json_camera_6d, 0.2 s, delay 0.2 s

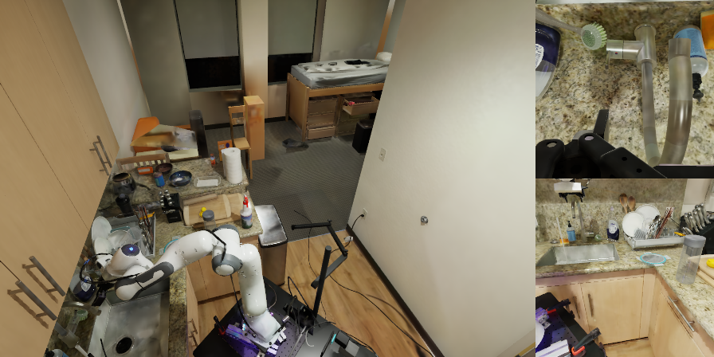R -780 535 1171, -63 71 32, 25 58 -78, 89. Camera 1614, 0 -81 -59
{"arm": {"position": [-0.780, 0.535, 1.171], "rotation": [0.736, 0.410, 0.538, 0.246, 0.578, -0.778], "gripper": 0.089}}

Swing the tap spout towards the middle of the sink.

{"arm": {"position": [-0.773, 0.534, 1.174], "rotation": [0.750, 0.414, 0.516, 0.222, 0.578, -0.785], "gripper": 0.089}}
